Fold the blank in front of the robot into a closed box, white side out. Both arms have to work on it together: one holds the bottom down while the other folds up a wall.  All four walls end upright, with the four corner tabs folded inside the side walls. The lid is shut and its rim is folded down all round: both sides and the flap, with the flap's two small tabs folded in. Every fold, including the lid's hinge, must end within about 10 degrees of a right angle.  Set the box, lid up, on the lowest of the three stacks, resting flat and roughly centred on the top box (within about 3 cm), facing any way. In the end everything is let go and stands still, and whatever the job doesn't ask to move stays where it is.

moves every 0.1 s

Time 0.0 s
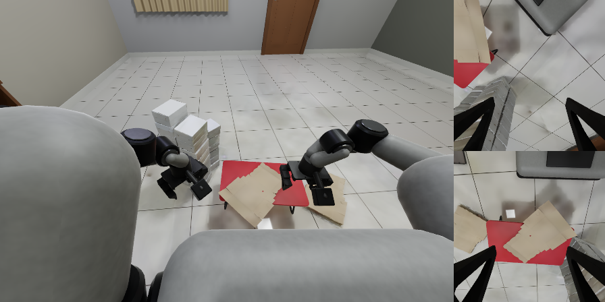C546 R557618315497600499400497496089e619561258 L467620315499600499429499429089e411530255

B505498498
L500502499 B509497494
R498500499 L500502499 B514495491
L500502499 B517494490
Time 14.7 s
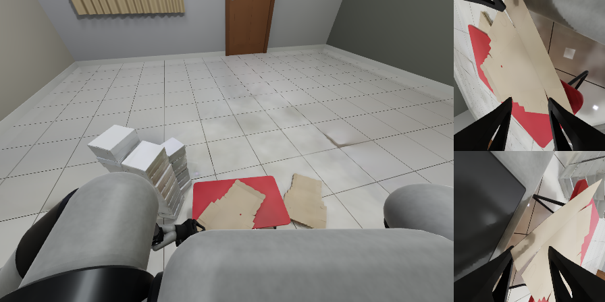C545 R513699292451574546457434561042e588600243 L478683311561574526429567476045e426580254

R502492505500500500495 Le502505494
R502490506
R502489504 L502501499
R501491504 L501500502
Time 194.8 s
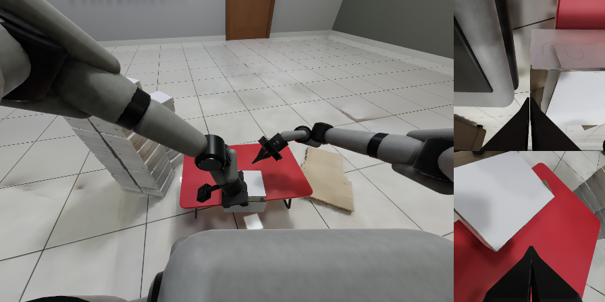C545 R524618348428565474438459567000e598551294 L513621309535594499499502600001e448509291

R505494487509501499500
R506495489509501499500
R505497489510501499500
R504499487510501499500
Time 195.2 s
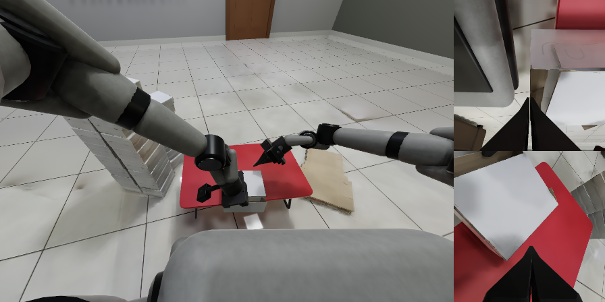C545 R524616343428567483439450561000e604546289 L513621309535594499499502600001e448509291

R504500485510500499500
R505500488509501499500
R504502494512501499500
R503506496516501499500
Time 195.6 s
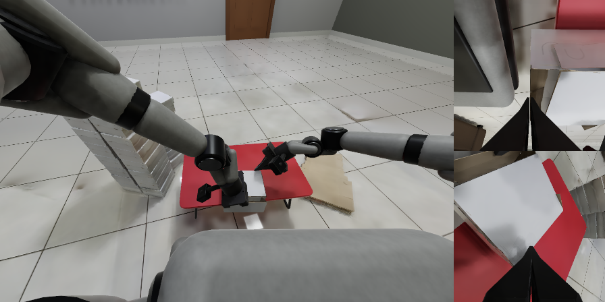C545 R525617340428569495438440551000e608543285 L513621309535594499499502600001e448509291

R502507497512501500500
R503507496506500500500
R503506499
R501504500
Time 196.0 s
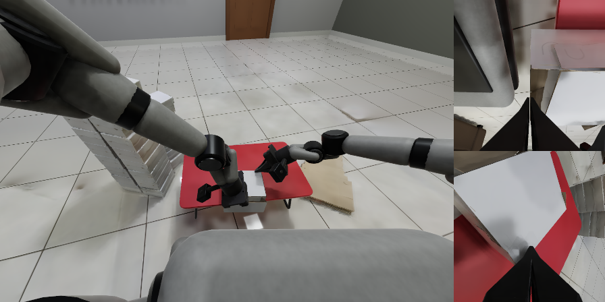C545 R525618339428570501438435545000e609543283 L513621309535594499499502600001e448509291

R500504503495501500500
R501504506491501499500
R500502507491500499500
R500501507492500500500e495510507
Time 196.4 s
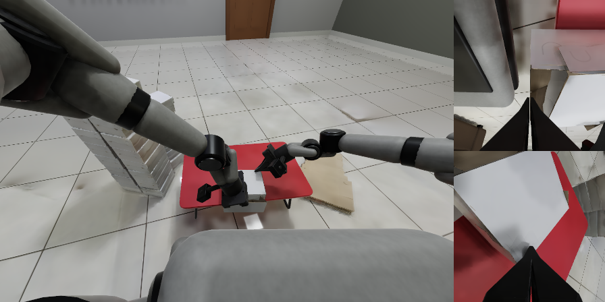C545 R526619341429570494438441551000e607545285 L513621309535594499499502600001e448509291

R500502505492500500500e495510506
R500503504492501500500
R499504503493500500500
R499502504494500500500
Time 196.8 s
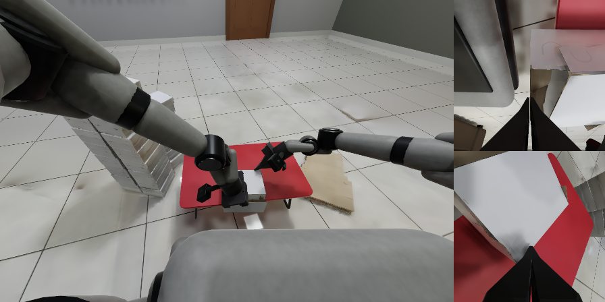C545 R526620343429569488438446557000e605547288 L513621309535594499499502600001e448509291

R499502504493500500500
R499502503493500500500
R500502504494500500500
R499501503495500501500
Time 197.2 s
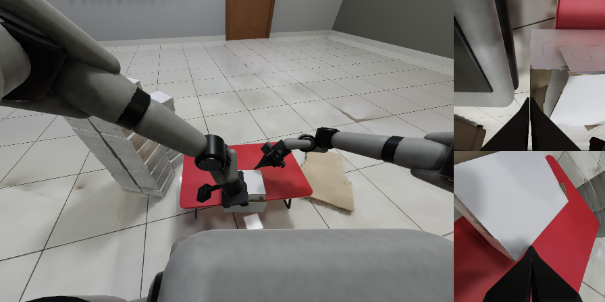C545 R525621345429568482438451561000e602549290 L513621309535594499499502600001e448509291

R500502504494501500500
R500503503493500500500
R500503504493500500500
R499502504494500500500
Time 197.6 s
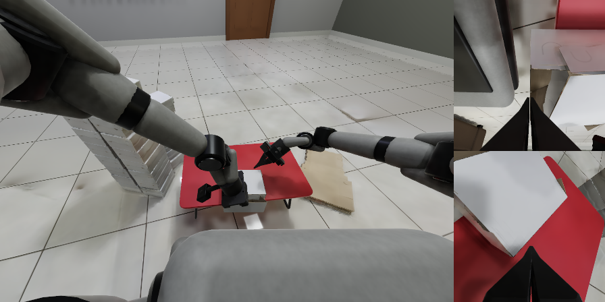C545 R526622346429567476438457565000e600552292 L513621309535594499499502600001e448509291

R498502502495500500500
R499501501497500501500
hold
hold
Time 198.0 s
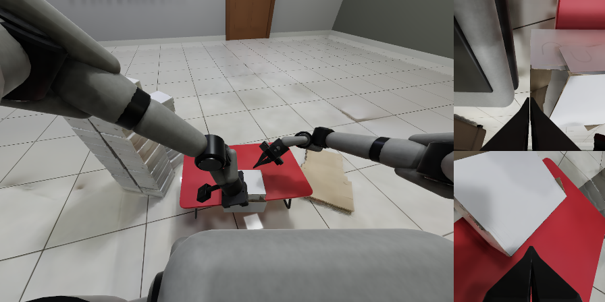C545 R525622346429566474438459566000e598553293 L513621309535594499499502600001e448509291

hold
hold
R500494501506501500500
R500488501512501500500
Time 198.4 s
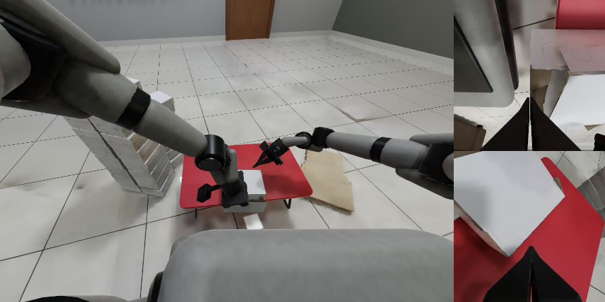C545 R524621347428566478439455565000e599552293 L513621309535594499499502600001e448509291

R501489500510500499500
R505492496509500498500
R503494490510500499500
R502494485510500500500
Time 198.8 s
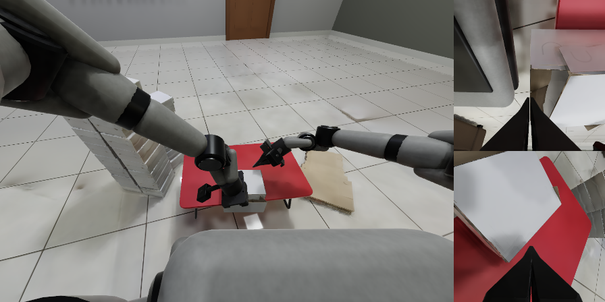C545 R524618344428568487438446558000e604548289 L513621309535594499499502600001e448509291

R504496491507501499500
R504498492507501499500
R503500491508500499500
R502501490506500499500
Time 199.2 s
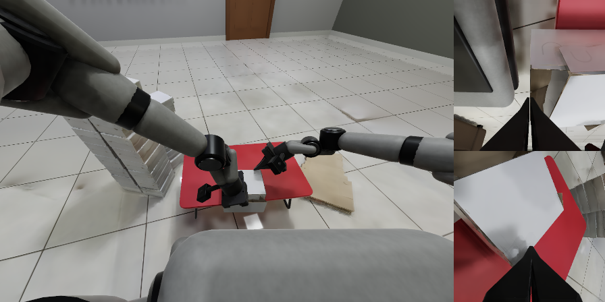C545 R525618341428569494438441552000e607545285 L513621309535594499499502600001e448509291

R503503495504500499500
R502505498503500500500
R501505498
R501505498
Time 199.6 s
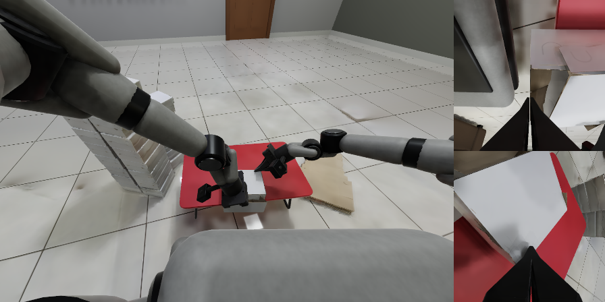C545 R525619340428570496438439550000e608545284 L513621309535594499499502600001e448509291

R500504499
R500503500
R500502502497500500500
R500502504494500500500
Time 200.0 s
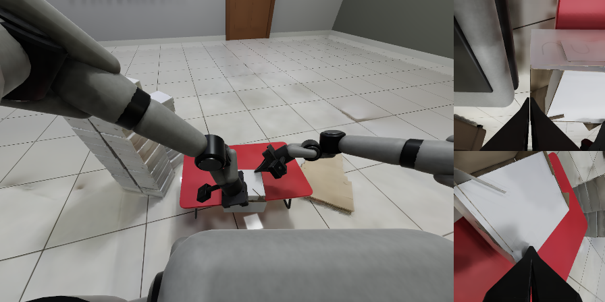C545 R525620341428569494438441552000e607546285 L513621309535594499499502600001e448509291

R500502505492500499500
R500502505493500499500
R500502504494500500500
R500501503494500500500
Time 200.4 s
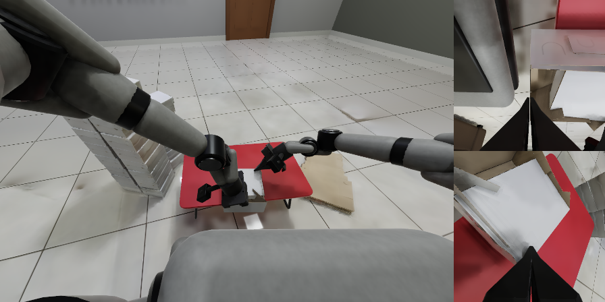C545 R525621342429569488438446557000e605548288 L513621309535594499499502600001e448509291

R500501503494500500500
R500502504494500500500
R500501503496500500500
R500502502495500500500
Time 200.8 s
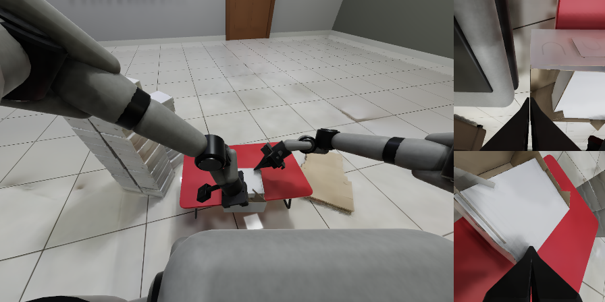C545 R525621344429568483438450561000e603549290 L513621309535594499499502600001e448509291

R500501502494500500500
R500502504494500499500
R500501502496500499500
R500502502496500500500e497508502
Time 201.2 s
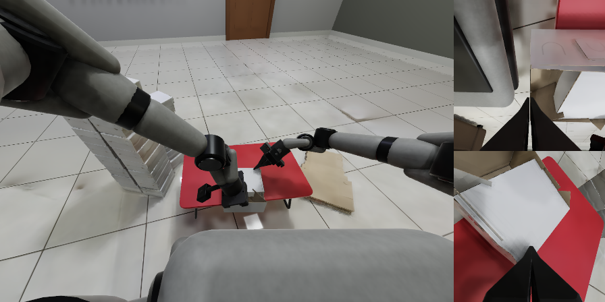C545 R526622345429567478438455565000e601551292 L513621309535594499499502600001e448509291

R500502503494500500500e495510503
R499503503493500500500
R498502500496500500500
R499501499
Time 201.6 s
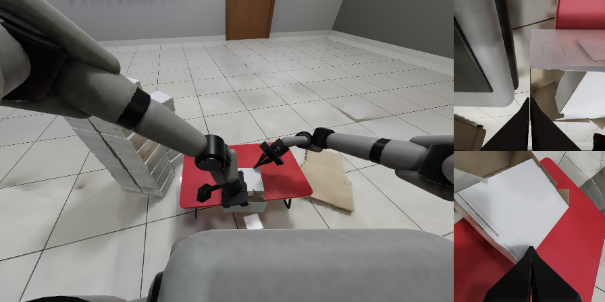C545 R526622346429566474438460567000e599554293 L513621309535594499499502600001e448509291

hold
hold
hold
R499501498
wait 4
R500499500
R500499501499500500500
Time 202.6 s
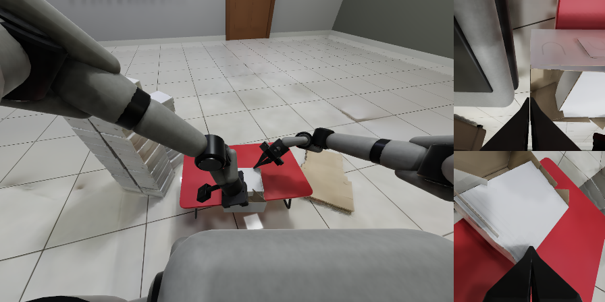C545 R525623346429565474439460568000e599554293 L513621309535594499499502600001e448509291

R500500503496499500500
R500502505493499500500
R500503505493500500500
R499503505493500500500
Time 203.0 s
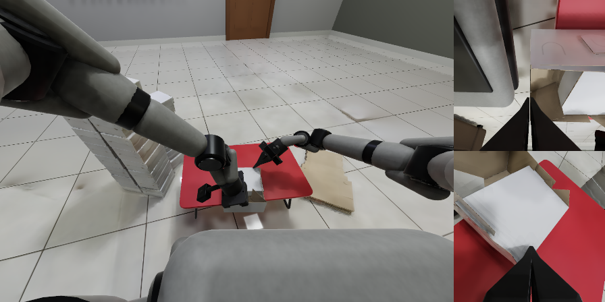C545 R525624348429562468439466571000e596557295 L513621309535594499499502600001e448509291

R499502504494499499500
R499502504495499500500
R500502503495500500500
R500502504495500500500
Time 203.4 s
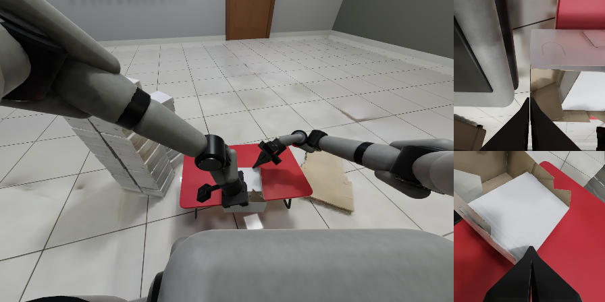C545 R525626349429560463438472573000e592560297 L513621309535594499499502600001e448509291

R500501504496500500500
R499501504496500500500
R499500504496500500500
R500501504495500500500
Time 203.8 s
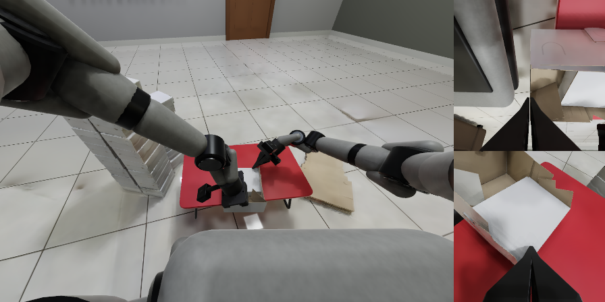C545 R525627349429558459438476574000e589562298 L513621309535594499499502600001e448509291

R500501504495500500500
R500501505496500500500
R499501505496500499500
R499502504495501500500
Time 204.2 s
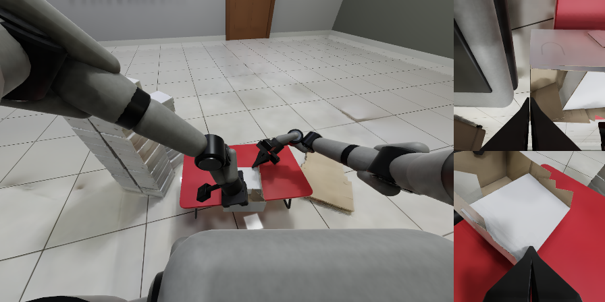C545 R525627351429555456437480575000e586564300 L513621310535594499498501600001e448509291

R501502502496501500500
R501502501e494496504
R502502500e496494503
R502501500
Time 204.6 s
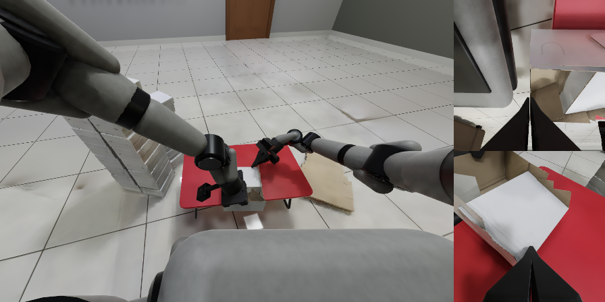C545 R525628352428553455438482577000e584564301 L513621310535594500498501600001e448509291

R502501500
R502501499
R502501499
R502501499
hold
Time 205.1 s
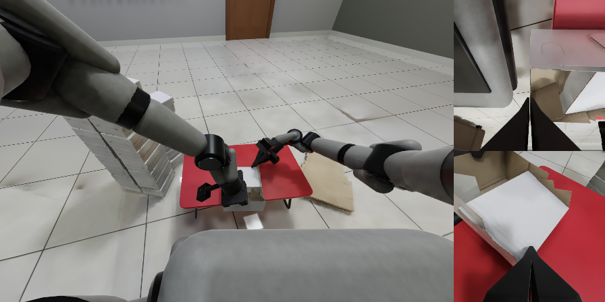C545 R525628351429554455438482576000e584563301 L513621310535594500498501600001e448509291

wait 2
R503495502
R504490505
R504488506
R504484508
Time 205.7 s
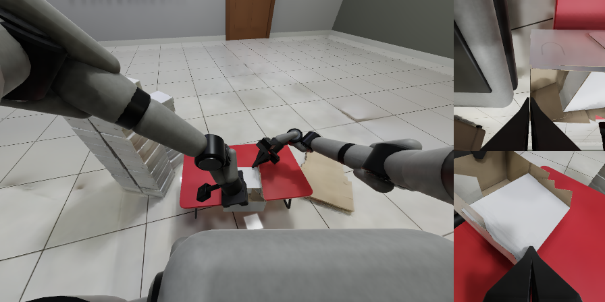C545 R525627351430554454437484576000e584563301 L513621310535594500498501600001e448509291

R504480510
R502480510
R503479508
R505478506e503485502
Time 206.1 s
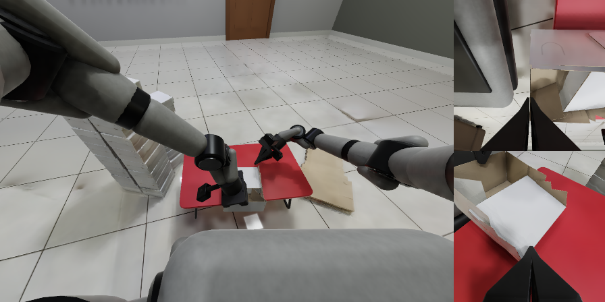C545 R528624353430554454438485577000e585560301 L513621310535594500498501600001e448509291

R507476506e505483501
R507475509
R506479507
R504484500507496500500
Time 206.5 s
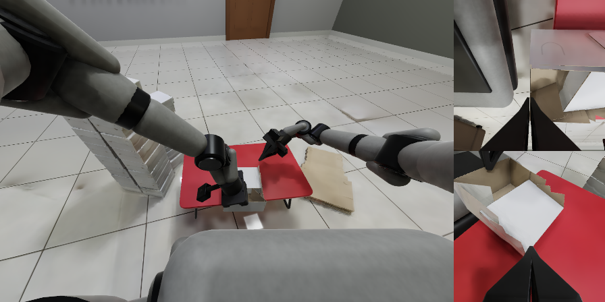C545 R531620353430555454437485576000e587556301 L513621310535594500498501600001e448509291

R504487494511492498500
R504488495512492498500
R506488496513493498500
R506489494514492498500
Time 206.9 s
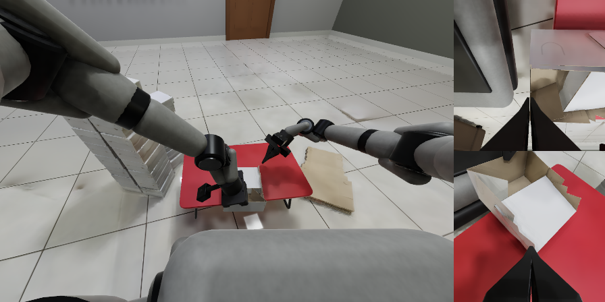C545 R534619349439565455428478566000e591552300 L513621310535594500498501600001e448509291

R505489494512492498500e506479497
R504489494512492498500e505478497
R503489494513491498500
R502488495512492498500
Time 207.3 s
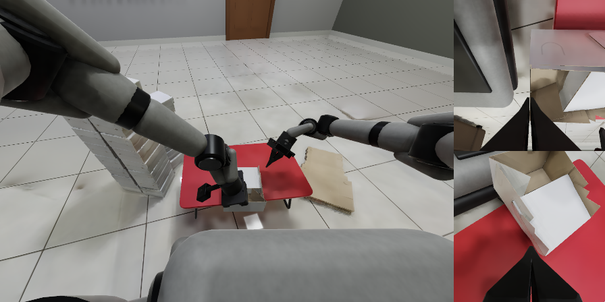C545 R537619345448575459420473554000e594546298 L513621310535594500498501600001e448509291

R500491493512492498500
R499493490513491498500
R499492491511492499500
R499493493511493498500
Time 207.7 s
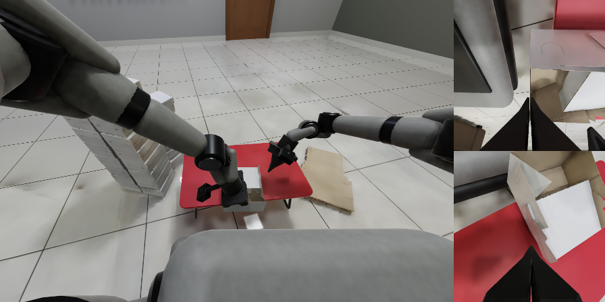C545 R538620341456583465413471540000e597541295 L513621310535594500498501600001e448509291

R497495492512492498500
R495495492511492498500
R496495493510493498500
R496495494510493498500
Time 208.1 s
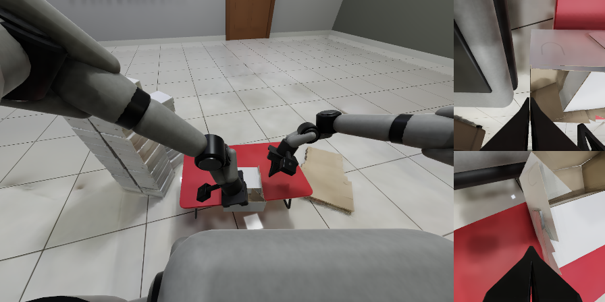C545 R539622337464589473408471526000e600538292 L513621310535594500498501600001e448509291

R496495494509493499500
R495495495508495500500
R495495497507496500500
R494496497506495499500
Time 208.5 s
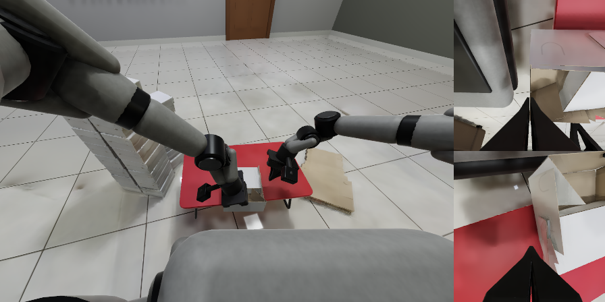C545 R539624334469593479405472516000e602536290 L513621310535594500498501600001e448509291

R493496498506495499500
R492495498506496500500
R494495499506496501500e505500495
R495495499505496500500e505500496
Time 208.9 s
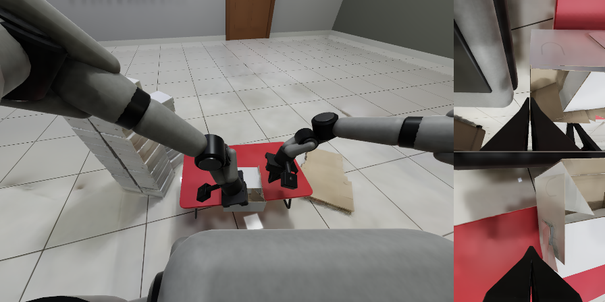C545 R538625333473595485404474508000e603536289 L513621310535594500498501600001e448509291

R494495499503498501500
R493495499503498501500
R494496500503498501500
R493497499503498501500
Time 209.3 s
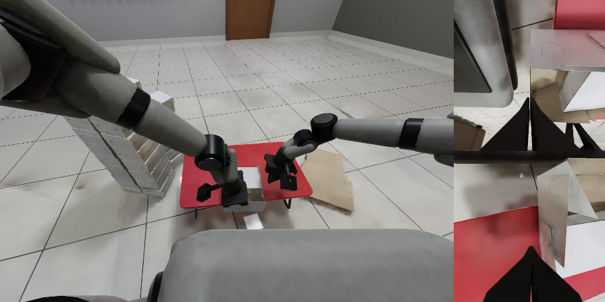C545 R538626333474596488403475505000e604537288 L513621310535594500498501600001e448509291

R492498498502498501500
R492497497502498501500
R492497498503498502500
R491497498503498502500
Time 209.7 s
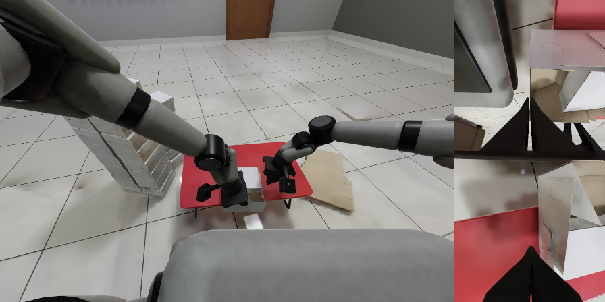C545 R537628332475596491403475502000e604537288 L513621310535594500498501600001e448509291

R493498497502498501500
R494496498
R493494499
R494494500
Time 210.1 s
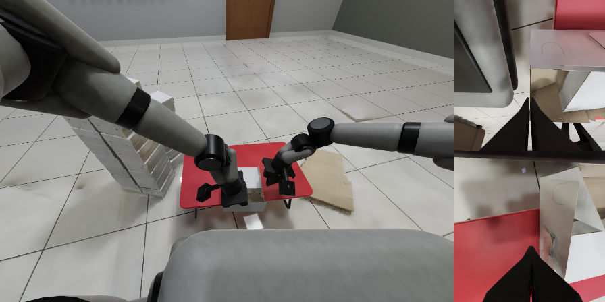C545 R537628332476597491403476501000e604537288 L513621310535594500498501600001e448509291

R494494500
R494494500
R494494500
R495494501
R497496501
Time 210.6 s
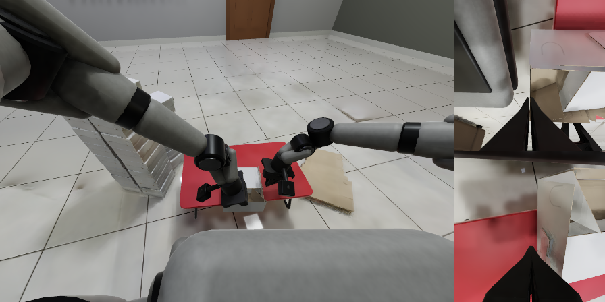C545 R536628331475597491403475500000e604537288 L513621310535594500498501600001e448509291

R498496501
R498496501
R499497501
R500498501
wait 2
R496499499
R492500497
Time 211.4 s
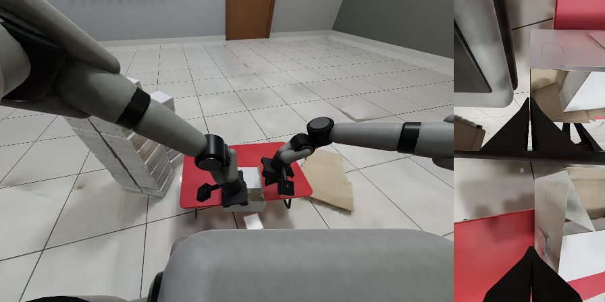C545 R535627331474596492403474500000e604538288 L513621310535594500498501600001e448509291

R491500497
R493500498
R495501497
R496501497
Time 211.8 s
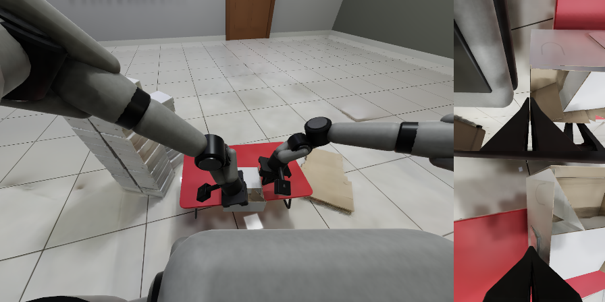C545 R533627331474596492404474501000e604538288 L513621310535594500498501600001e448509291

R497501497
R498501497
R499499497498499499500
R500497497497499499500
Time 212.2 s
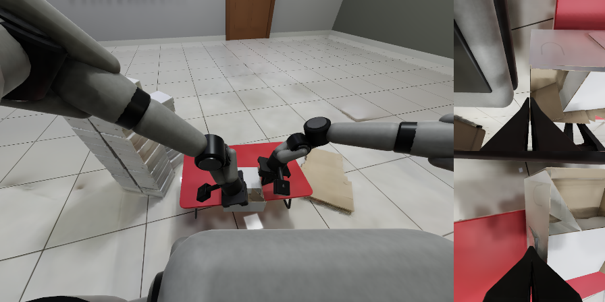C545 R532627331474596491403474501000e603538289 L513621310535594499498501600001e448509291

R499493498495499499500
R498490500494499499500
R499488504494499499500
R501487506493499499500
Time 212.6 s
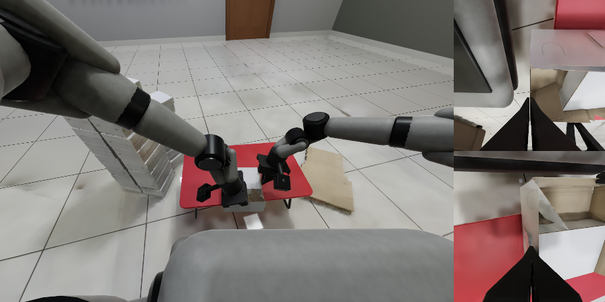C545 R531623330474595481403474503000e601537291 L513621310535594499498501600001e448509291

R501487506493500499500
R500486507493500499500
R500491505496499499500
R501497504
